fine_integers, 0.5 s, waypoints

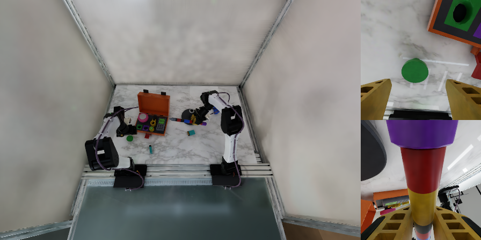R 307 -101 102, -38 59 -72, -93 -28 26, 21. L 224 340 78, 5 -2 -100, 13 -99 3, 67. Camera -172 13 969, 50 -2 -87, -1 -100 2
30665,-10050,10187,-20944,17308,10475,2138,22383,33978,7781,31087,2112,715,6714

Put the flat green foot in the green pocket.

30679,-10046,10198,-20947,17308,10481,0,21260,34282,7585,31305,2325,56,6830
